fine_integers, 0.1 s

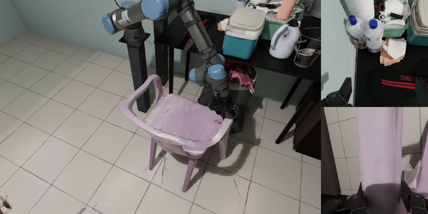R 764 -544 -115, 40 -5 -91, -91 12 -40, 50. L 370 264 447, 50 4 -86, 1 -100 -4, 87. Camera 755 -1327 787, -30 59 -75, 90 43 -3
76448,-54385,-11484,-18688,21292,-4518,5015,37007,26400,44708,-29975,-34,-8047,8706

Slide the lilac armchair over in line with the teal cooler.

80872,-54255,-11416,-18528,21437,-4547,978,37006,26400,44708,-29975,-34,-8048,8708
